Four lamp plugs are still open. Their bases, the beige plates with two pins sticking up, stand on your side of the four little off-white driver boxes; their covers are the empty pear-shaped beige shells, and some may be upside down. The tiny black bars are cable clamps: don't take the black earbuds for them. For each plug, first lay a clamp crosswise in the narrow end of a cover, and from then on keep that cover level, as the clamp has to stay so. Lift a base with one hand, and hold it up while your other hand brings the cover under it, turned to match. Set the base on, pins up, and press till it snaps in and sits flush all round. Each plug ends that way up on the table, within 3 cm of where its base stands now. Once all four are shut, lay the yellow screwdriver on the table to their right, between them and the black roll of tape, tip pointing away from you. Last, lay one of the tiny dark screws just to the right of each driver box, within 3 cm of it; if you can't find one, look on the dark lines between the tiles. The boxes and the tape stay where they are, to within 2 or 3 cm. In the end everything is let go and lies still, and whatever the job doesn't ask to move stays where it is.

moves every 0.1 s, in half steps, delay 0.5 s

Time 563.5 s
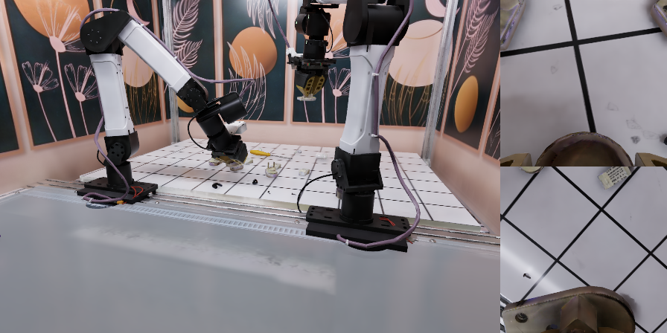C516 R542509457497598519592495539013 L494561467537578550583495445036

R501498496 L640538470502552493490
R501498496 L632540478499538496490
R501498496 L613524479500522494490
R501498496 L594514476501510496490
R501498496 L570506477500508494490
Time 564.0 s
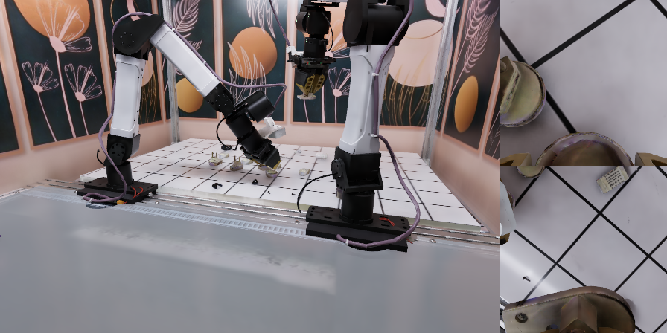C516 R542508457497598521592495539013 L519562461552579533555499417036

L558506482499508493490
L536524488499508496490
L518542493499508499490
L513540493499508499490
L514530489499508499490
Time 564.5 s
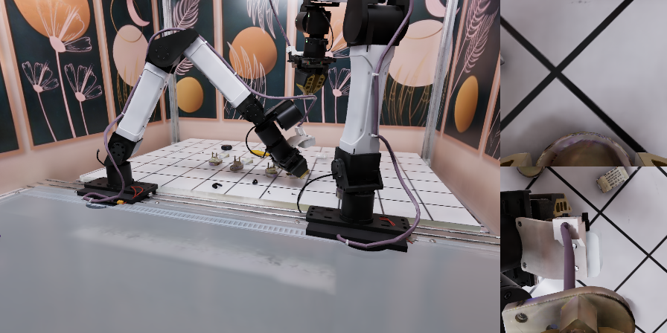C516 R542508457497598521592495539013 L541569460555580525541500409036

L517520486499508496490
L517520486497508494490
L517520486497508494490
L517518486497508494490
L517514486497508494490
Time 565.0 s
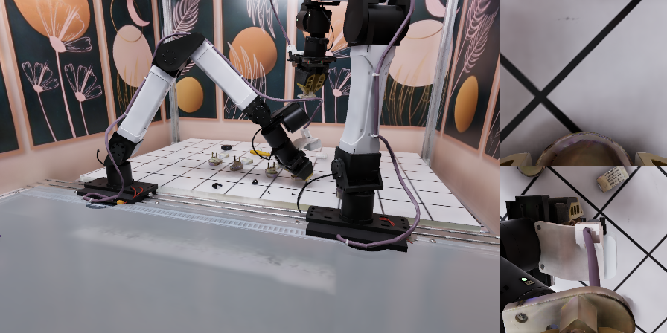C516 R542507457497598521592495539013 L544571460554580525540501409036

L517506489499506493490
L513500493499504493490
L507500496
hold
hold
L494504500
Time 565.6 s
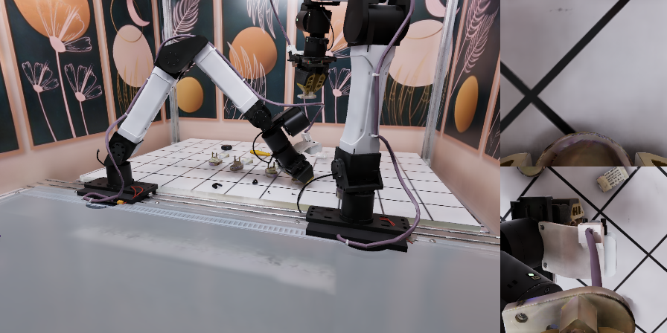C516 R542507457497598521592495539013 L545573459555580524539501408036

L494504500
L496502501
hold
hold
L497500500500500503525
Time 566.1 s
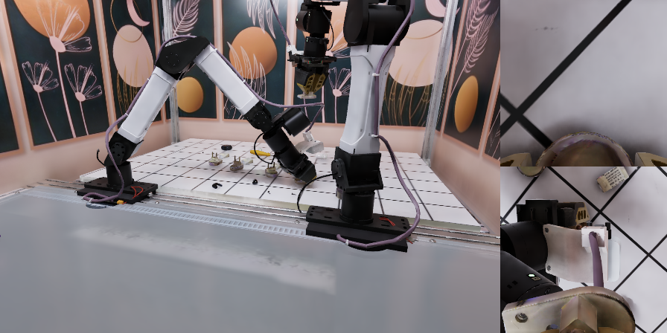C516 R542507457497598521592495539013 L547573459558579523538499407036

L497500500500500503525
L497500500500500503522
hold
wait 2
L472460494501498496500
L445420489503494494500
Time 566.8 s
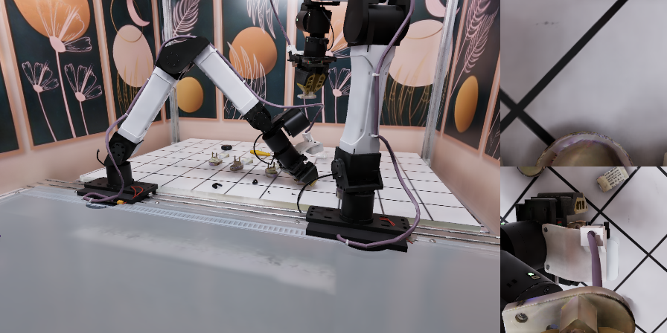C516 R542507457497598521592495539013 L546573459557579523538499407060

L424418479503498497500
L430418471501502499500
L441422493499518504500
L436434520496532513500
L438416549497546514500
L442394573500554508500
R497506511513500502490 L441404580501562507500
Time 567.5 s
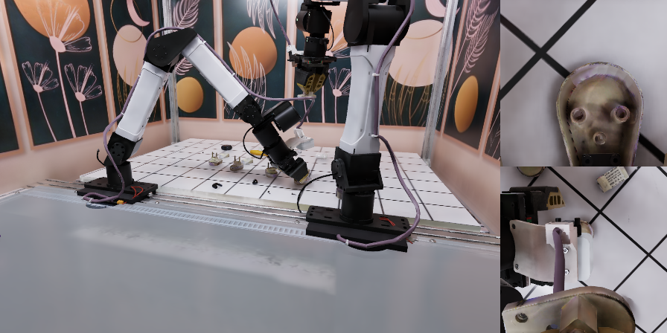C516 R542507457497598521592495539013 L537568457556580522537500407060

R494512520525498503490 L444416577503568506500
R494536528523500503490 L437462575500568511490
R494550542523502503490 L430502574497568520490
R492596552506504500490 L431508578497564517494
R492634555494504497490 L437510584497560514500
